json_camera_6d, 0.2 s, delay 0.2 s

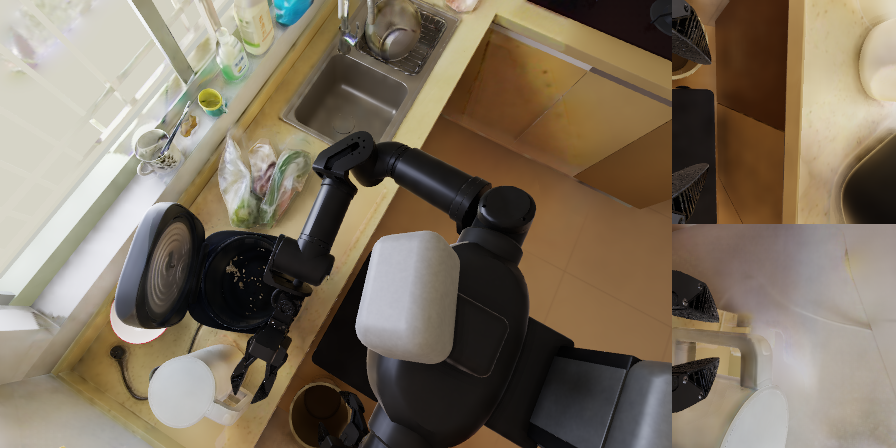R -207 389 760, -44 89 15, -89 -45 4, 35. L -19 506 931, -45 -20 87, 55 -83 9, 92. Camera 1050, 0 -26 -97
{"right": {"position": [-0.207, 0.389, 0.760], "rotation": [-0.098, 0.116, -0.988, -0.892, -0.451, 0.035], "gripper": 0.035}, "left": {"position": [-0.019, 0.506, 0.931], "rotation": [-0.701, -0.524, -0.485, 0.555, -0.827, 0.092], "gripper": 0.092}}

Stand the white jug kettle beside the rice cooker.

{"right": {"position": [-0.199, 0.373, 0.739], "rotation": [-0.158, 0.129, -0.979, -0.860, -0.506, 0.071], "gripper": 0.058}, "left": {"position": [-0.019, 0.506, 0.931], "rotation": [-0.700, -0.524, -0.486, 0.555, -0.827, 0.092], "gripper": 0.092}}
